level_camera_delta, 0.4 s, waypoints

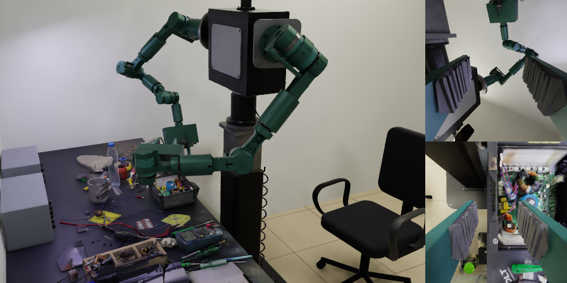R -126 748 1784, 16 92 -36, -90 -1 -43, 40. L -160 509 1388, 9 -1 100, -100 0 9, 51. Base. Camera 900, 0 34 94, 100 0 0

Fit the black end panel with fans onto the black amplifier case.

R496478508501500500508 L500500500499500499501 B500500501
